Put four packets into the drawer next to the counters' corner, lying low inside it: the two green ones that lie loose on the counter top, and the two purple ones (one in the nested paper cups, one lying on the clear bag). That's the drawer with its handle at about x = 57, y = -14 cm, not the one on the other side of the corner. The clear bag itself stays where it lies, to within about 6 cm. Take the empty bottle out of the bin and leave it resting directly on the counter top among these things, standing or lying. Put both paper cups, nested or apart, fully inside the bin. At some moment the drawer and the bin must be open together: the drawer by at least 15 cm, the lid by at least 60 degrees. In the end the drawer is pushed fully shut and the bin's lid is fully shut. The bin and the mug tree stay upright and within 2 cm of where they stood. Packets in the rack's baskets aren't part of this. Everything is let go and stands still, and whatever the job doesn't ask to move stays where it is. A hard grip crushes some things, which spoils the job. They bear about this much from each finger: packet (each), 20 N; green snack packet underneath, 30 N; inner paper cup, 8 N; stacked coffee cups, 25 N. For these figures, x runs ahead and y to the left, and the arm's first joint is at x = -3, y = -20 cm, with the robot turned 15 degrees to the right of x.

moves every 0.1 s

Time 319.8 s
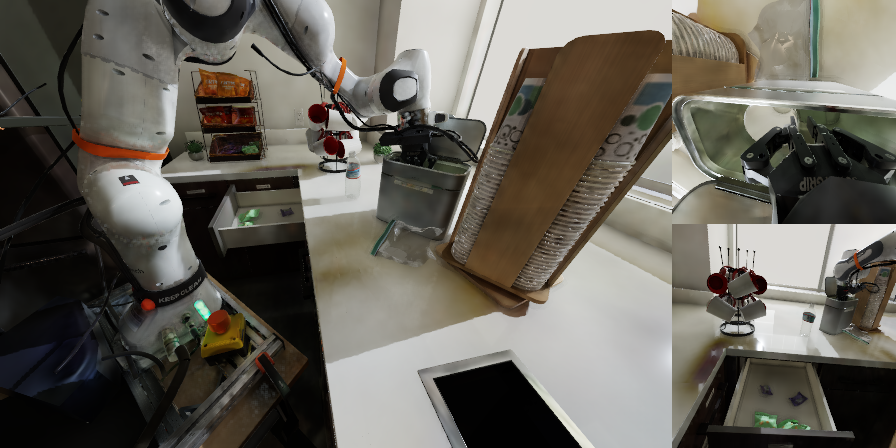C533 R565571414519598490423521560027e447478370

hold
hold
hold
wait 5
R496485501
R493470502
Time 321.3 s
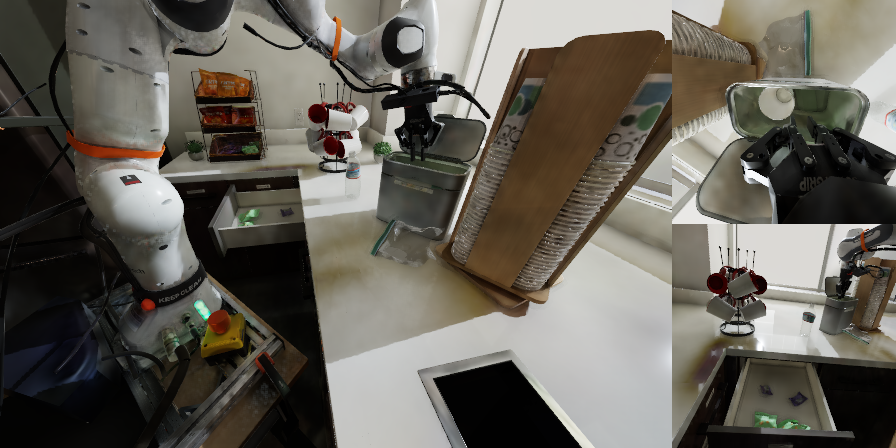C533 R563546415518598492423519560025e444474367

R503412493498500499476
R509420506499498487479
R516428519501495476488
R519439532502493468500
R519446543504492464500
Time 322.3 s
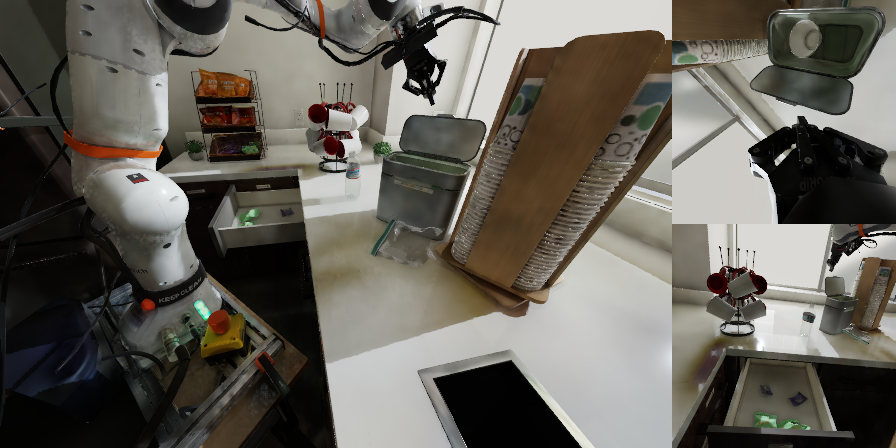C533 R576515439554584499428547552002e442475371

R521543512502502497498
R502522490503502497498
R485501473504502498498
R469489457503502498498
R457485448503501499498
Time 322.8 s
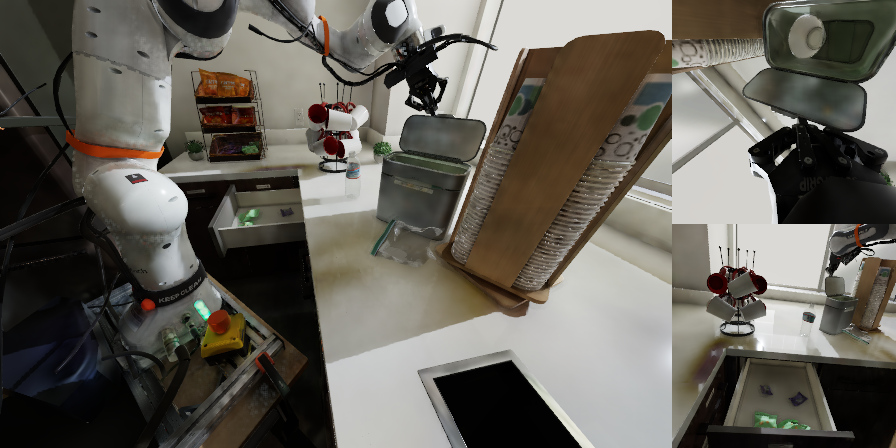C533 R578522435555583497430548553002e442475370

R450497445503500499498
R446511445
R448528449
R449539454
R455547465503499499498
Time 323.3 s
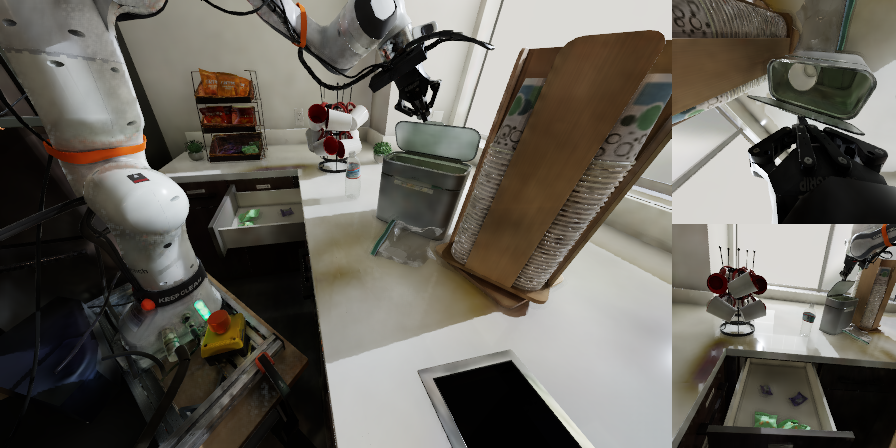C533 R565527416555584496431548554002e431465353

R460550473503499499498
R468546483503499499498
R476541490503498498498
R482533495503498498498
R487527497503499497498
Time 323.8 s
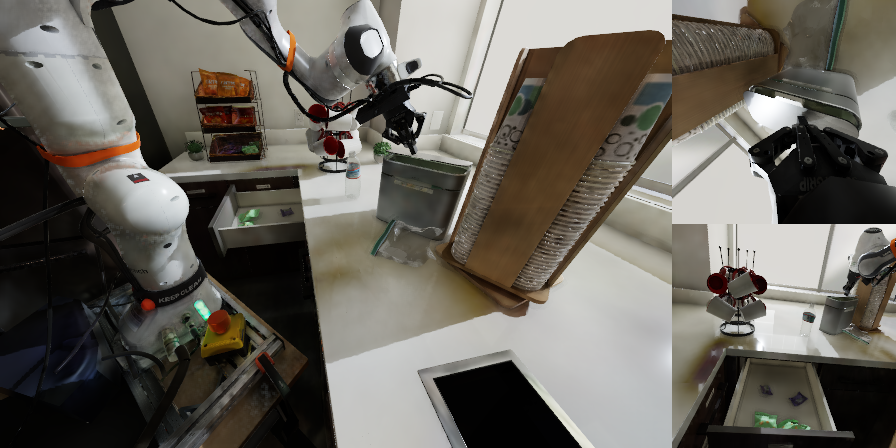C533 R558543410554584497430547554002e427463348

R490516499503499497498
R492507500502499497498
R494501500502499498498
R493501500
R493501500
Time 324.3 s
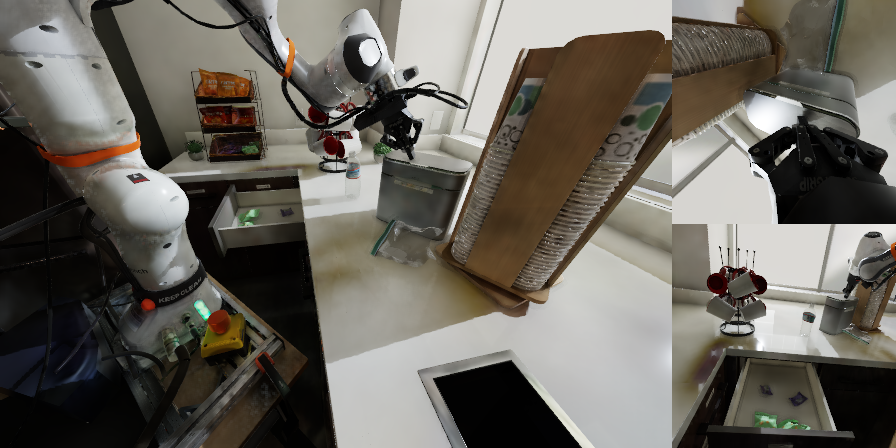C533 R557546410554584498430547554002e427463347

R493501500
R493501500
R494501500
R495501500
R496501501
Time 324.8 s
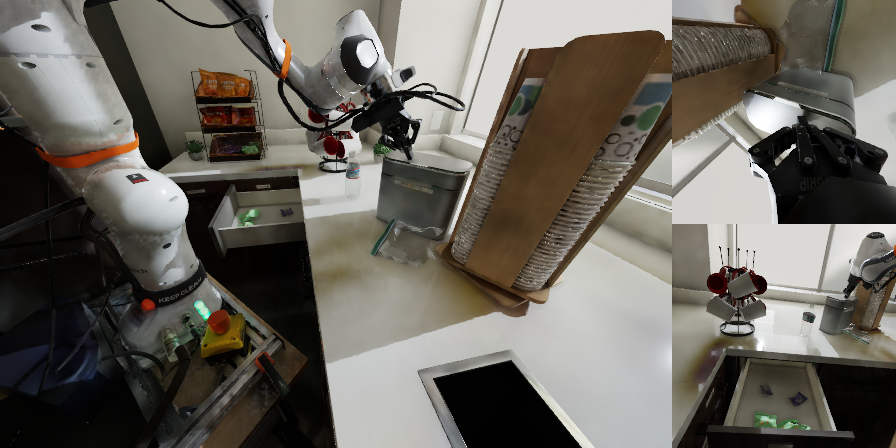C533 R556546410556583500430547554002e426462346

R498501501
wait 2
R501501500
R501501500
R501501500
R501501500
R501501500
R501501500
R501501500
R501501500
R501501500
R501501500
R501501500
hold
R495488494
R489475489
R468469494
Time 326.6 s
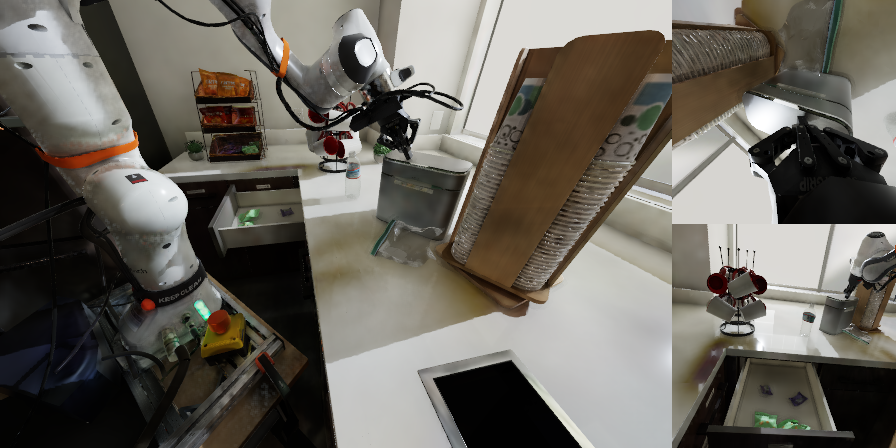C533 R554545409555583499430547554002e424462344

R449464502
R430472515
R419481524
R415490529
R415495530
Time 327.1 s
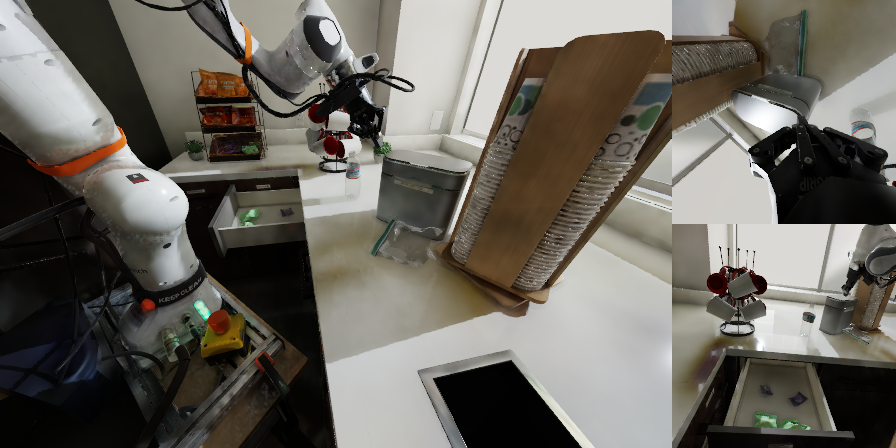C533 R531540418555584499430547554002e415461335

R417497529
R419497529
R420498527
R421499526
R421503524
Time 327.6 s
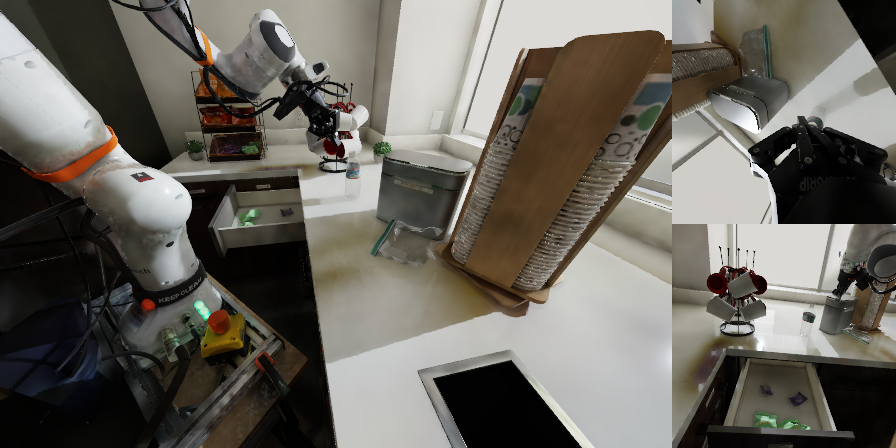C533 R500543432555583499430547553002e408461331

R421506523
R421510521502501498498
R421513520502502498498
R421517518502502498498
R422520516502502499498
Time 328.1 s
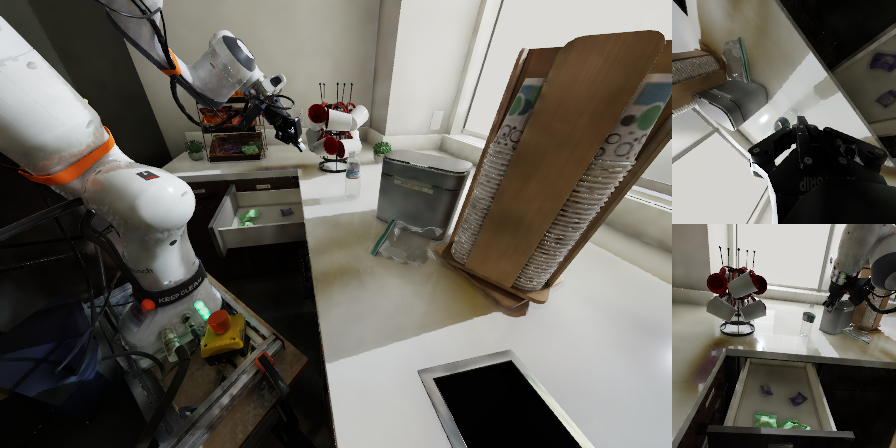C533 R470550442559581499432550554002e404461331

R423524515502502499498
R424528515
R424530516501502499498
R424531517
R424531518501503499498
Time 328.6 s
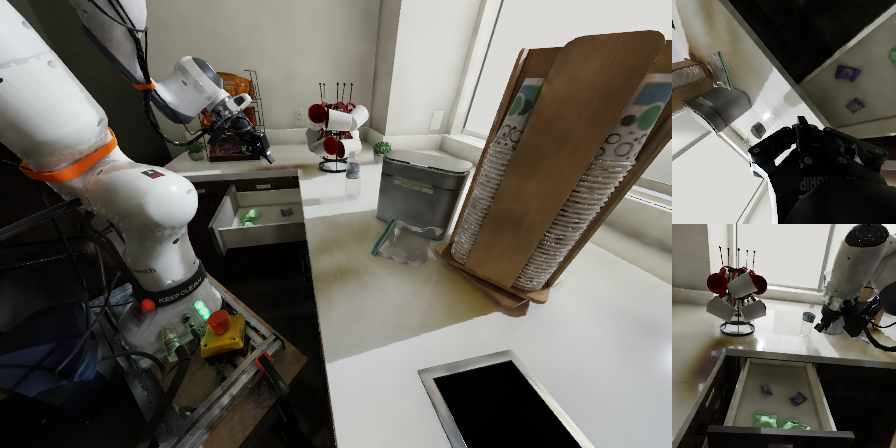C533 R441563447561579500434551555002e402461338

R424531519501503499498
R424530522500503499498
R424530524
R425530526500503499498
R425530527500503498498
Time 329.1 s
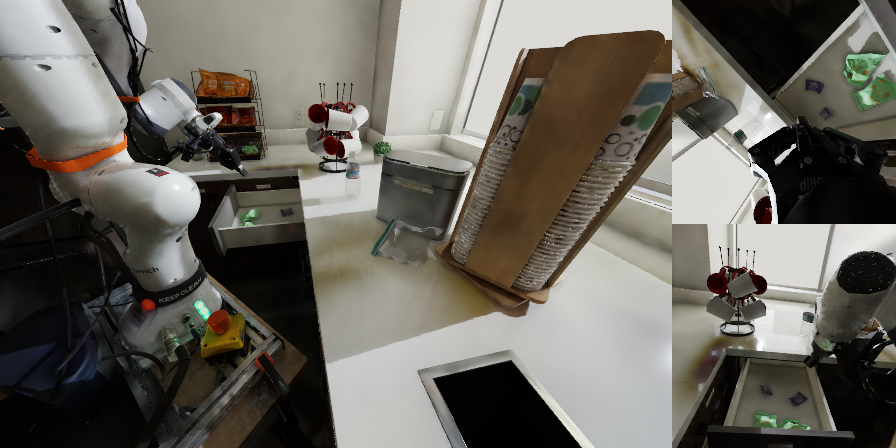C533 R412576451563578500436551557002e403462354

R425531528500502498498
R424533529500502498498
R424534529500502497498
R423534529500503497498
R424538528499503497498
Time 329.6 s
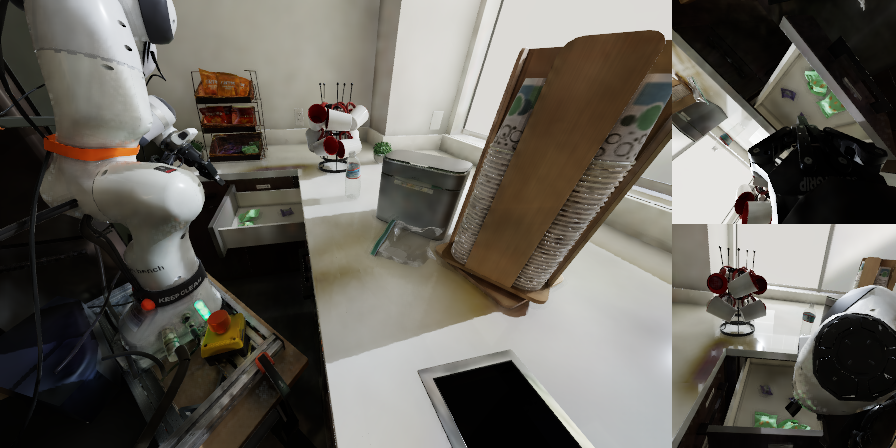C533 R383589458565576501438552558002e401471377

R425541527499503497498
R436553524499503497498
R447563521499503497498
R465574516499502497498
R478581512499502497498
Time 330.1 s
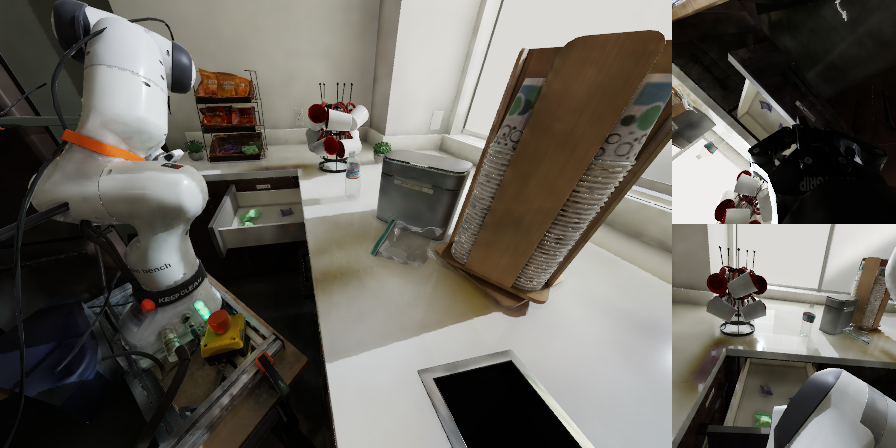C533 R362611461566575499439554559002e392489398

R501564513
R517545516
R524520519
R525503519
R522494517
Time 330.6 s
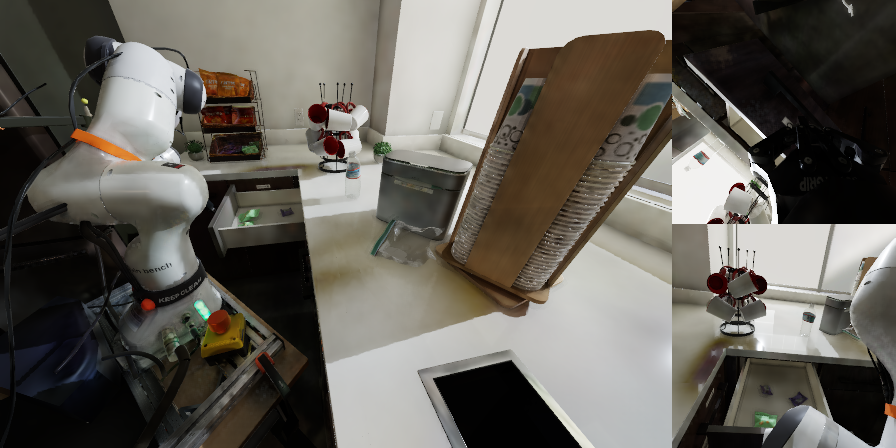C533 R369628464568574496443556560002e391499406

R520492514
R521492511501497501498
R524491509501497501498
R535490510501496500498
R546489512500496499498
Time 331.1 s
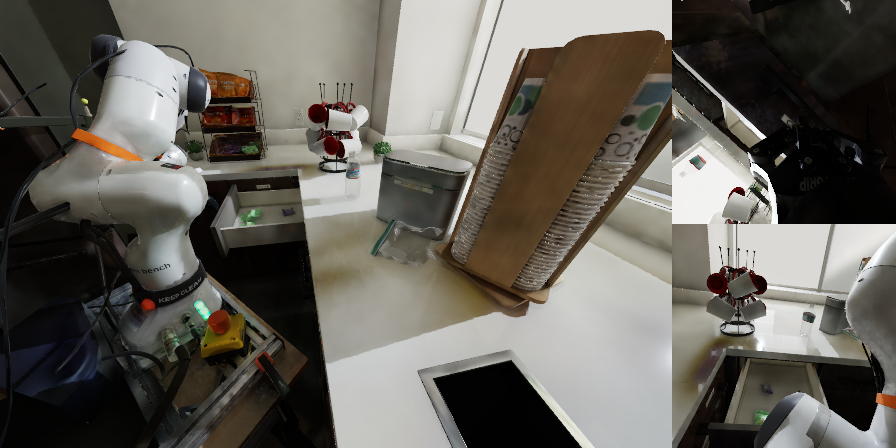C533 R373628466566575496442554561002e395498406

R558489514500496498498
R567489516500496498498
R576489517500496498498
R583488518500496499498
R586487518500497499498
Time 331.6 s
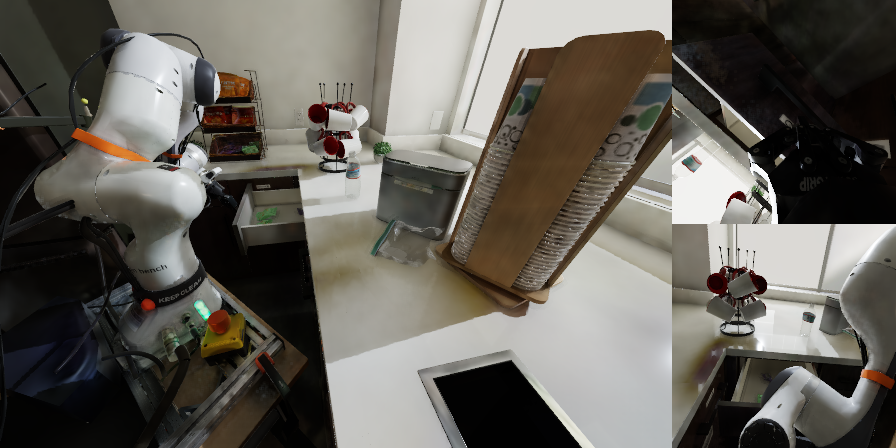C533 R394629471566575496442554561002e403495405

R587486517500497499498
R586486517500496498498
R584486516500496498498
R583486516500496498498
R581486516500496499498
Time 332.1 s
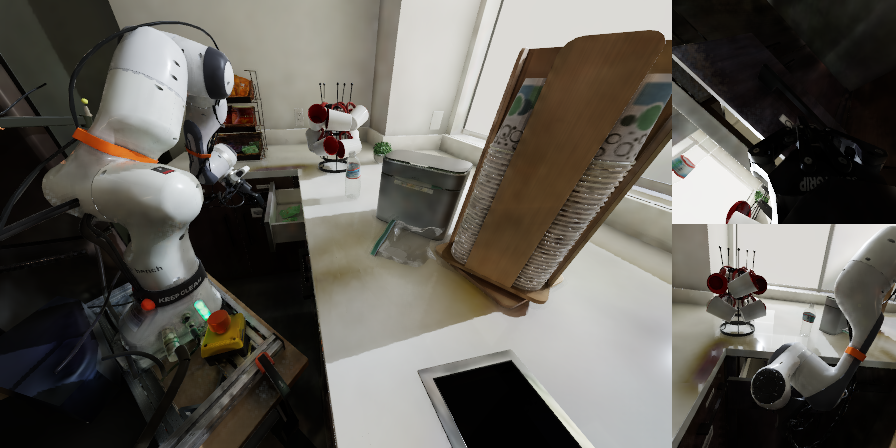C533 R423629476566575497442554562002e413493403

R573486514500496499498
R564486512500496499498
R554486510500496499498
R546486509499496499498
R541486510499496499498
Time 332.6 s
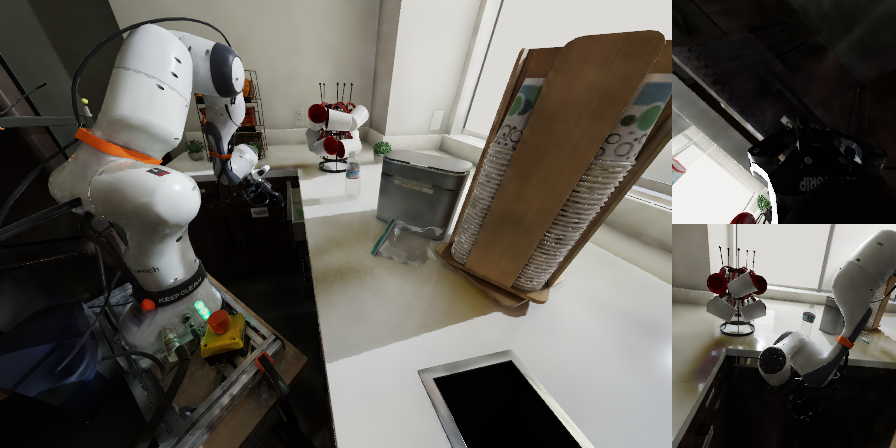C533 R443629479566575497442553561002e420492402

R540486511500497498498
R531486510500497498498
R524486509500497498498
R516487508500497498498
R512487508500497499498
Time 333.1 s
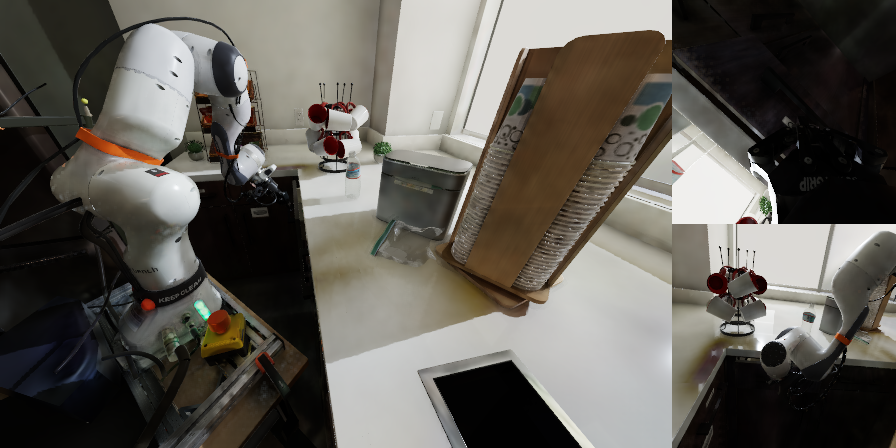C533 R449629480566575497442553562002e422492402

R510487508500496499498
R510488508500496499498
R510488507500497499498
R508489505
R505492503
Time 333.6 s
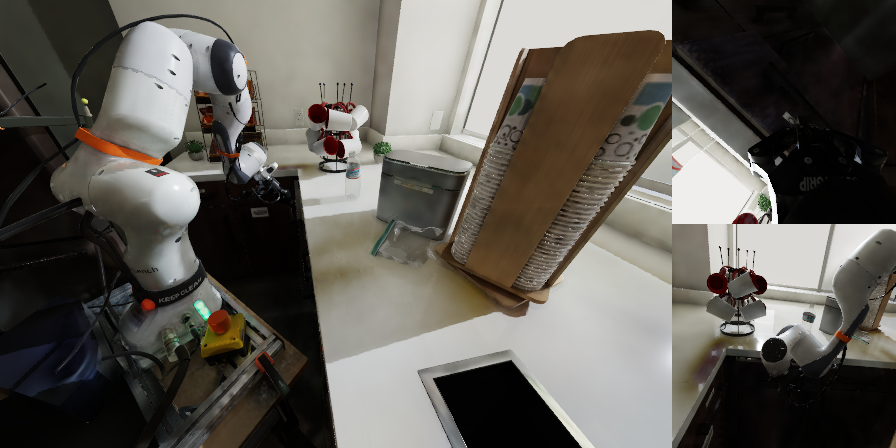C533 R451627482566575499441554560002e422491401

R502495502
R499498501
hold
R498500499
R498500499
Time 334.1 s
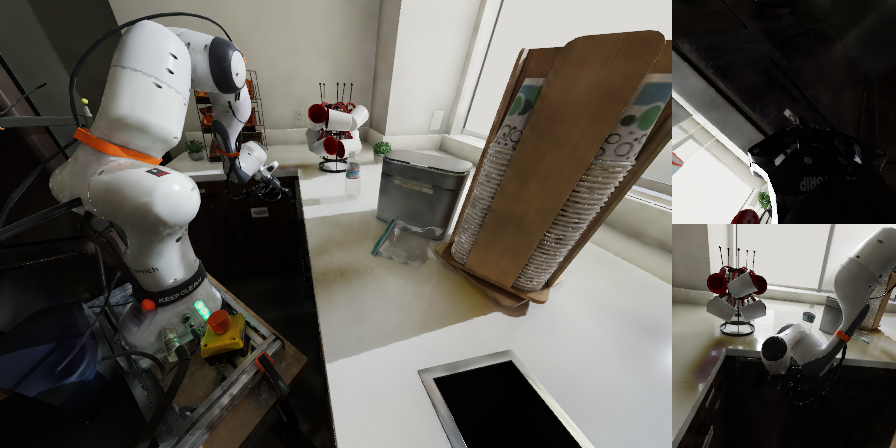C533 R452625482567574499441554560002e422491401

R498501499
R498501499
R498501499
R498501499
R498501499
R498501499
R498501499
R498501499
R499501499
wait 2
R502501499
R505501500
R507501500
R510501501
R512501501
R514501502
R516501502
R519501503
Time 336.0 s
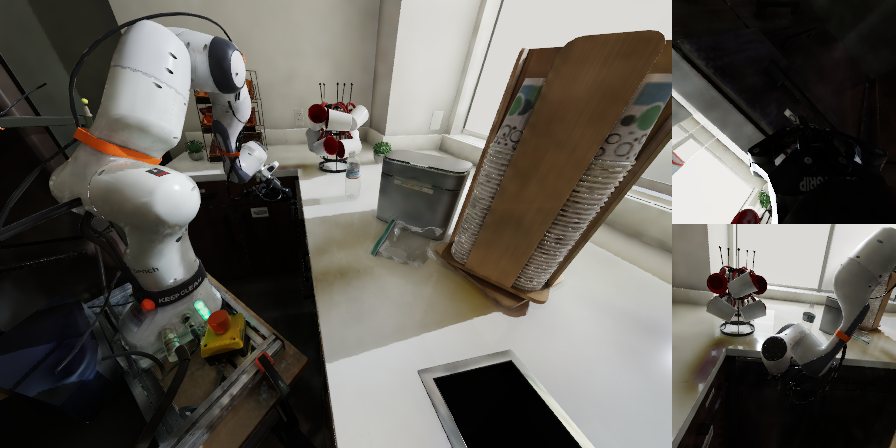C533 R453625482567574499441554559002e422491401

R519501504
R520501504
R520501505
R500500500
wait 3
R484495497
R467491494
R450473490500500500540
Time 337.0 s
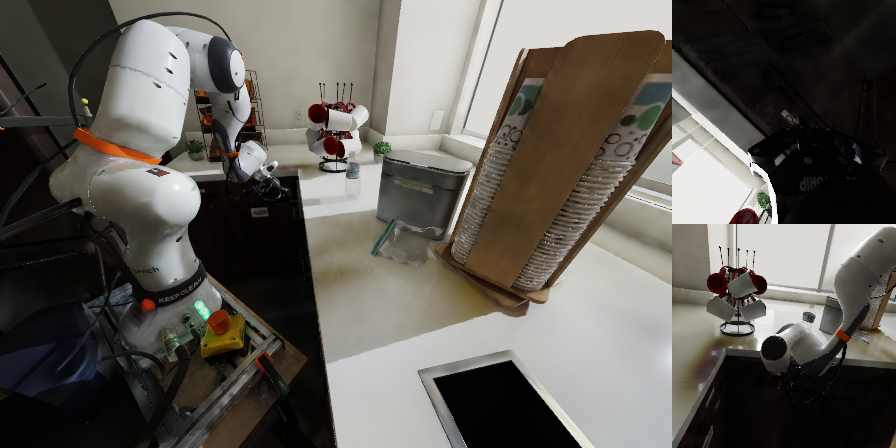C533 R450625483566575499440554559004e420490400

R441455486500501499540
R449446485500501499540
R461444485501501498540
R481461486500501499538
R495478488499501499529
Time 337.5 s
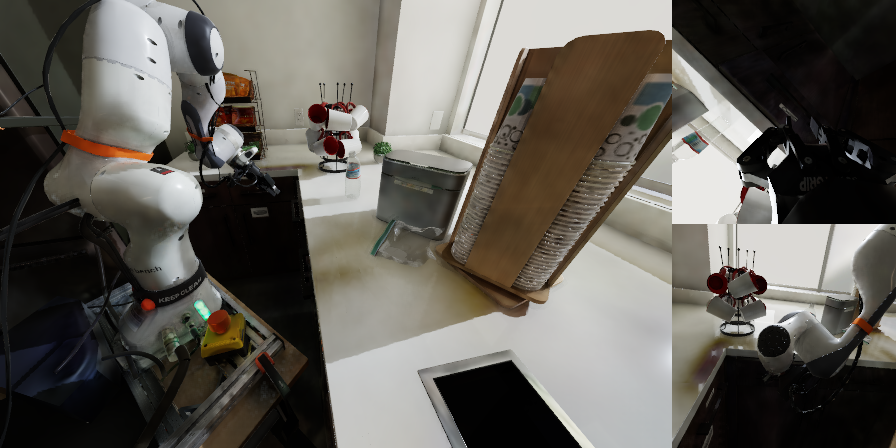C533 R432609481567574500440553560044e414482393

R502492490498501500520
R503500492498501500512
R502501493
R502501494
R502500496
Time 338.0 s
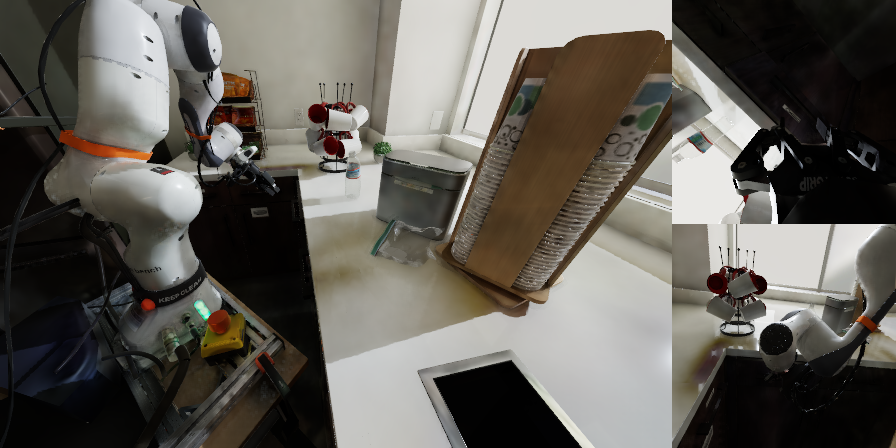C533 R433608479567574499441554560060e413481392

R501499498
hold
R499498500
R498498500
R499498500
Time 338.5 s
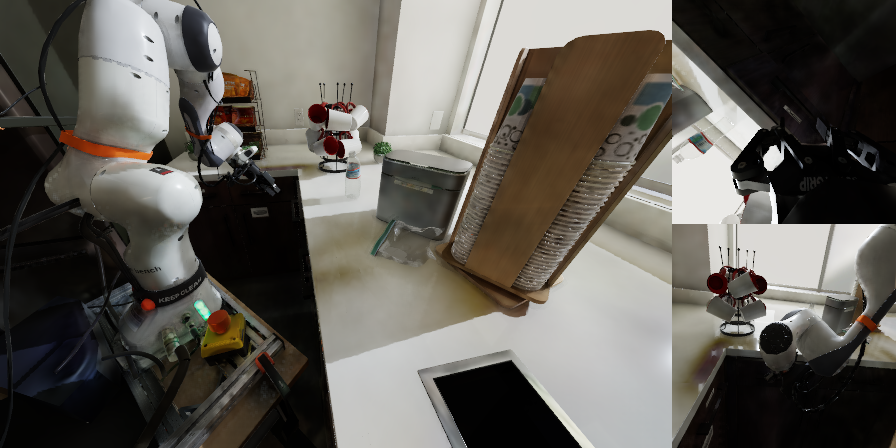C533 R433608478567574498441554560060e414480392

hold
hold
hold
hold
hold
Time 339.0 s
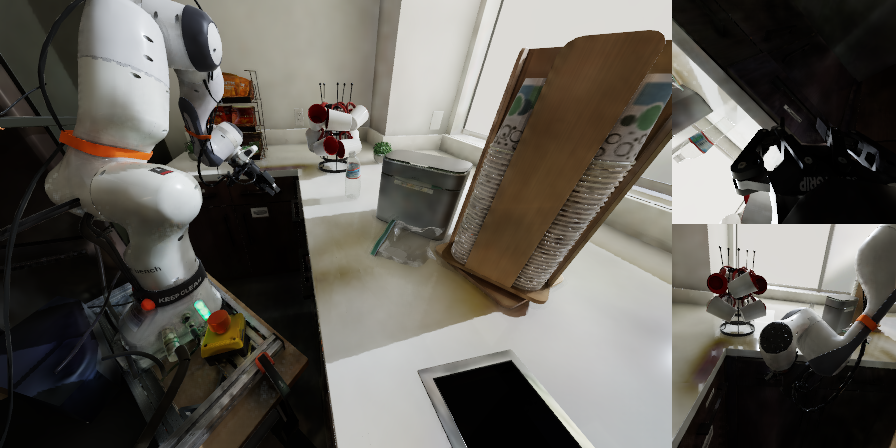C533 R433608478567574498441554560060e414480391

hold
hold
hold
hold
hold
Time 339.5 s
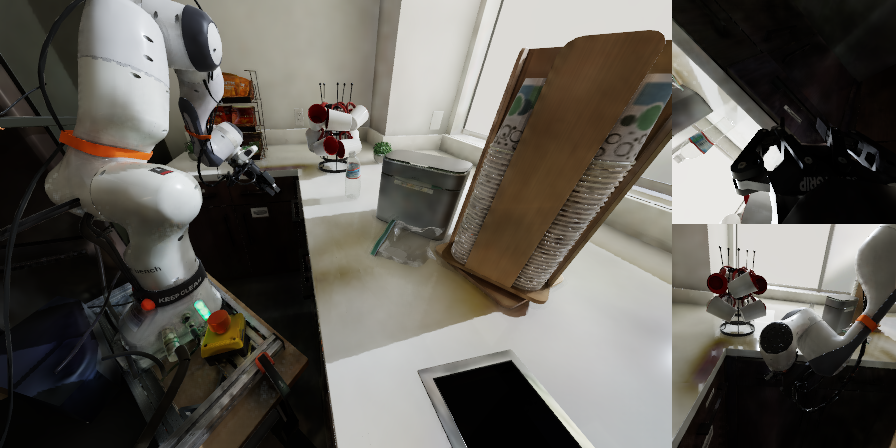C533 R433608478567574498441554560060e414480391

hold
hold
hold
hold
hold
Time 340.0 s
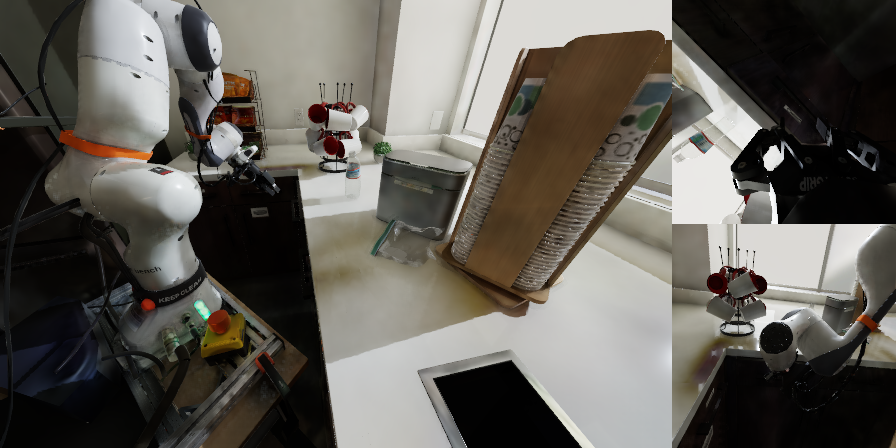C533 R433608478567574498441554560060e414480391

done
